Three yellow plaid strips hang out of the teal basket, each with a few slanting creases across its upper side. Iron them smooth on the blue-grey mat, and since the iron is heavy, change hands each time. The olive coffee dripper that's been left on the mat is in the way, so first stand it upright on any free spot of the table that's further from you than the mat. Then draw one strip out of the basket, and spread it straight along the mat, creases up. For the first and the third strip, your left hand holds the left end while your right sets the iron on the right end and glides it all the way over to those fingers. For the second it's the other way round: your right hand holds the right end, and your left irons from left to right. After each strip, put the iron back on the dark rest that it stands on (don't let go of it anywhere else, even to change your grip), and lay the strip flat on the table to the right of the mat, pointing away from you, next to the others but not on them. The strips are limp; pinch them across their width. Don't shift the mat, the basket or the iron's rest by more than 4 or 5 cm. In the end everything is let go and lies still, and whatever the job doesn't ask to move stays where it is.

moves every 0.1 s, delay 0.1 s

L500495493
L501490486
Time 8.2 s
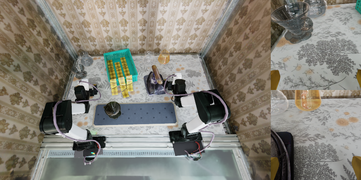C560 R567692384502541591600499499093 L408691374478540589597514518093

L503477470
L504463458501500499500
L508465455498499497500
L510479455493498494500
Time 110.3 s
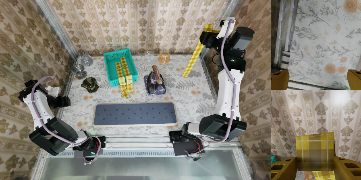C560 R592598394486511598599508514044 L387672326496598519597499524070

R524452524520508494490
R527450530521508494490
R523455523519507495490
R523457523518507495490
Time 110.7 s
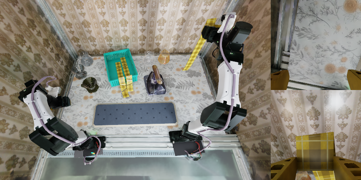C560 R597598405489508599599506510044 L387672326496598519597499524070

R523455525519507495490
R526452530520507495490
R523456522519506495490
R523460522518506496490
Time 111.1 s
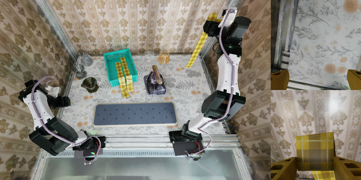C560 R603597416491504600599506508044 L387672326496598519597499524070

R524459524518506495490
R526457530519506495490
R521461521518506495490
R521469520516506496490
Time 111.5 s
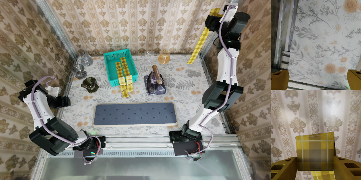C560 R608597427493500600600505507044 L387672326496598519597499524070

R522472521516506496490
R523469522517506495490
R524481521515506496490
R524490518513506496490
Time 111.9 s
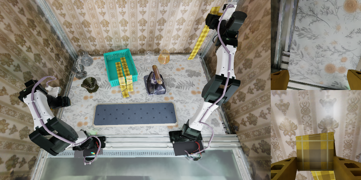C560 R613601436494498600600505506044 L387672326496598519597499524070

R519483509513505496490
R517486499511505495490
R516490491509505494490
R513499480505504494490
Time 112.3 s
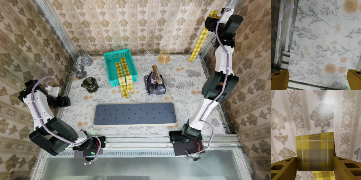C560 R617610439496501600600507504044 L387672326496598519597499524070

R510502470502504494490
R505484464505503492490
R501467458507502490490
R499463455507501490490
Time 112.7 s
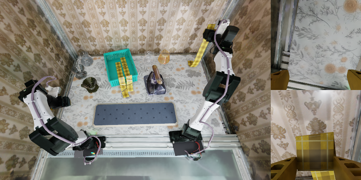C560 R620626433499515599600510500044 L387672326496598519597499524070

R499472452504500491490
R500481452500499492490
R500488453497499492490
R500490453496499492490
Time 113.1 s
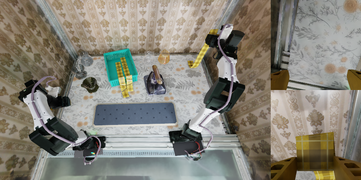C560 R620627419500522598600508499044 L387672326496598519597499524070

R498487462498498492490
R498488462498498493490
R498492461497498493490
R498497456495498493490
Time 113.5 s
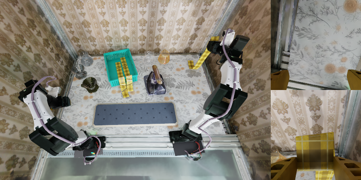C560 R620632407499533595600507499044 L387672326496598519597499524070

R498492463497498493490
R498493464497498493490
R497498463496497493490
R498503459494497494490
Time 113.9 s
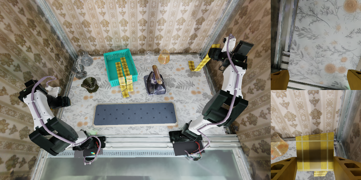C560 R620637396499543590600507498044 L387672326496598519597499524070

R499499466496498494490
R498500467496497493490
R497504466495497493490
R498509462494497494490
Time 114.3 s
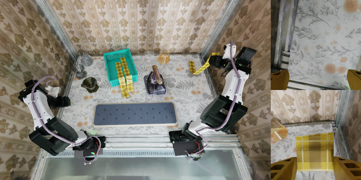C560 R620643385499553585600507497044 L387672326496598519597499524070

R498504469496497494490
R498506471496496494490
R498509471495496493490
R498514466494496493490
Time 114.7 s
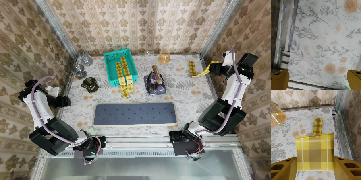C560 R620650374498563578600507497044 L387672326496598519597499524070

R498508472496497494490
R500509473495497493490
R501513473494497493490
R502519469493497493490
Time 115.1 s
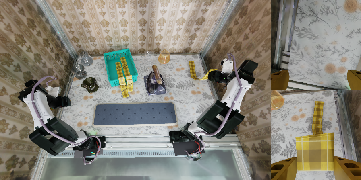C560 R619657365496570571600507499044 L387672326496598519597499524070

R503515474494498493490
R504515475494498492490
R505517474493498491490
R505522469491498492490
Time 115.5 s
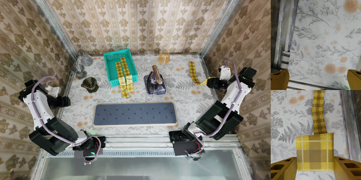C560 R619666357494577563600508499044 L387672326496598519597499524070

R505517475493498492490
R506517475493498492490
R506519474492498492490
R506524469490498492490
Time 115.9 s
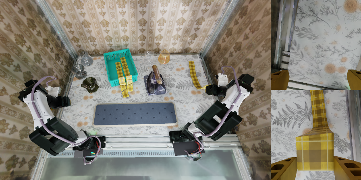C560 R618675348494584554600508499044 L387672326496598519597499524070

R506518475492498492490
R506519474492497492490
R507520473492497492490
R507525469490498493490
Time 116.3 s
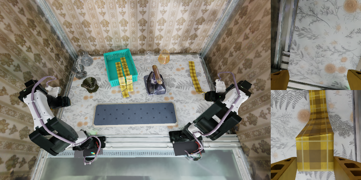C560 R619684340494589544600507499044 L387672326496598519597499524070

R506520475492498493490
R507520475492497492490
R508522473492497492490
R510525470491497492490
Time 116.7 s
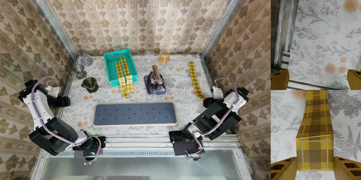C560 R617692331493594534600508498044 L387672326496598519597499524070

R511520476493497492490
R513516480494497491490
R513515483495497492490
R512515483496497492490
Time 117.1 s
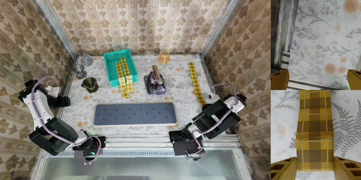C560 R617699323494596527600507498044 L387672326496598519597499524070

R512513485496498493490
R511511488497498494490
R511509490497498494490
R510508491498498494490
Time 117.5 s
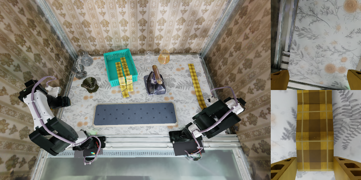C560 R618703319495597523600506498044 L387672326496598519597499524070

R510508492498498494490
R510507492498498495490
R510507492498498495490
R509506493498498495490
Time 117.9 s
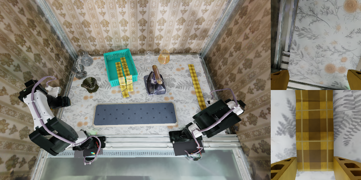C560 R618705317495598522600505499044 L387672326496598519597499524070

R508504495498498495490
R508502497499498495490
R508502498499498495490
R508501498499498495490
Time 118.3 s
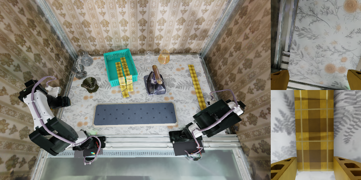C560 R618705316496598521600505499044 L387672326496598519597499524070

R508501498499499496490
R507501499500499496490
R505500499
R503500500
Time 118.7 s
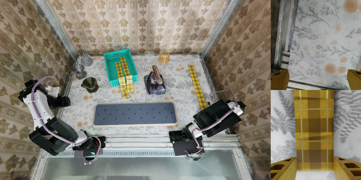C560 R620706315498598520600502500044 L387672326496598519597499524070

hold
hold
hold
hold
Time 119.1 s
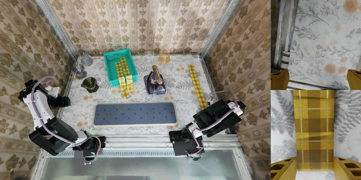C560 R620706315499598520600501501044 L387672326496598519597499524070

R500499500500500500518
R500499500500500500518
R500499500500500500516
hold
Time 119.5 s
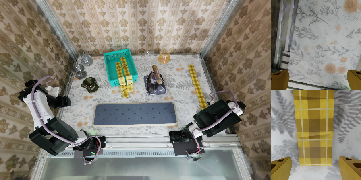C560 R620706315499598520600501501060 L387672326496598519597499524070

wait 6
R499489501
R499479501
R485466503502500500500
R472456506504499501500
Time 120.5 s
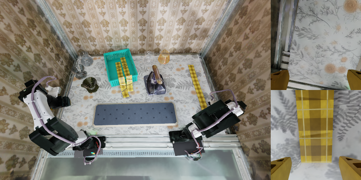C560 R620702315501598521600499501060 L387672326496598519597499524070

R456465507505499503500
R448477509505499506500
R445488509506500509500
R455497505504501510500
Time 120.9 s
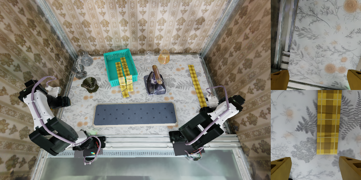C560 R609691319505596527600493506060 L387672326496598519597499524070

R454500504504502510500
R453499506504502509500
R448497508506501509500
R459498505504503508500
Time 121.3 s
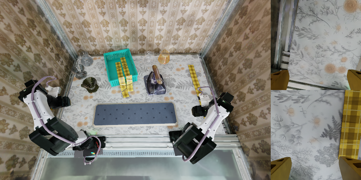C560 R596689321502594533599495510060 L387672326496598519597499524070

R460499504503505509505
R458498505503505508505
R454498506504505507500
R468500503502508505500
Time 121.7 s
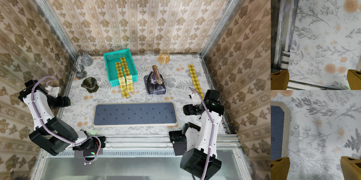C560 R581687324494592538599499517064 L387672326496598519597499524070

R472499503502510504500
R473498506502512503500
R465496509505509503500
R476495512506511502500
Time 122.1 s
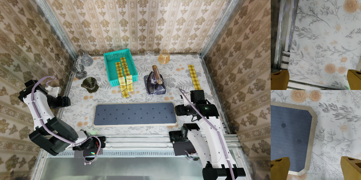C560 R568686323490592539598502522064 L387672326496598519597499524070

R477493517508514502500
R473491520509513502500
R462490521510509502500
R471488522511510503500
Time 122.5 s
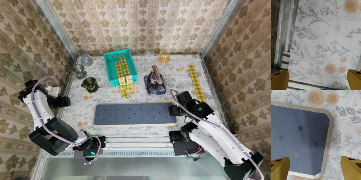C560 R559687323491591540598500522064 L387672326496598519597499524070

R469482525513511505505
R464478526515510506505
R453478525515507506500
R462481523513507506500
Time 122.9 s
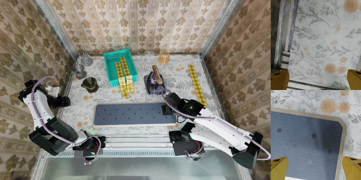C560 R549685326492589545598498520068 L387672326496598519597499524070

R462481523513507507500
R459480523513506507500
R450478522514504507500
R457479520513504508500
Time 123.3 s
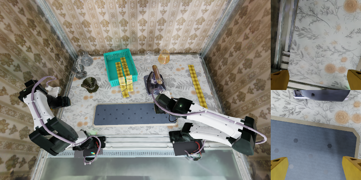C560 R538683329492586551598498519068 L387672326496598519597499524070

R458482519512504507500
R456481519513504507500
R448481520513502507500
R457483517512502507500
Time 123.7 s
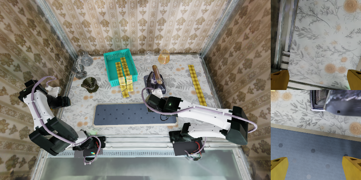C560 R527682332491583556598497520068 L387672326496598519597499524070

R458488517512502507500
R455491517513502507500
R447494517514501507500
R456493515512501507500
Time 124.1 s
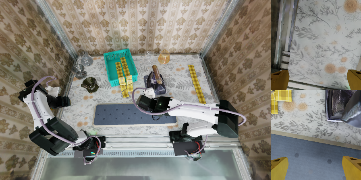C560 R516683335490579561597496522068 L387672326496598519597499524070

R457496515513501508505
R456501516515501508505
R450508516516500508500
R458504514514500508500
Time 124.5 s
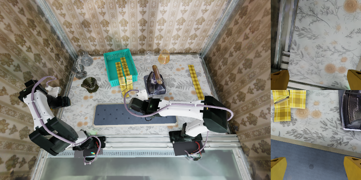C560 R506688338487574567597495524073 L387672326496598519597499524070

R458503514514500508500
R457505515515499508500
R453514515515499507500
R462509512513499507500
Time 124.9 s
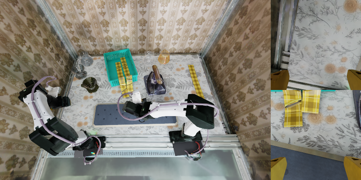C560 R496695340485568572597495525073 L387672326496598519597499524070

R464508516513499508500
R465507520512500509500
R467512521511500507500
R472513522509500506500
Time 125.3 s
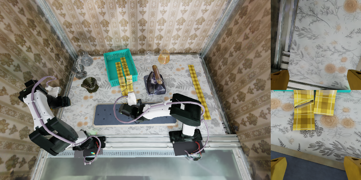C560 R489702343481563575596495528073 L387672326496598519597499524070

R478507524508501506500
R481503524507502506500
R483502520506502506500
R485504515505501505500
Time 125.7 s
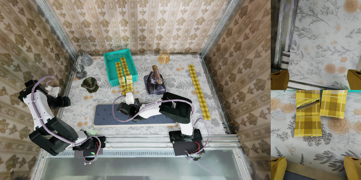C560 R486706349480560578596496528073 L387672326496598519597499524070

R488504511504501504500
R489505510504500503500
R490506510503500502500
R491508510503500501500
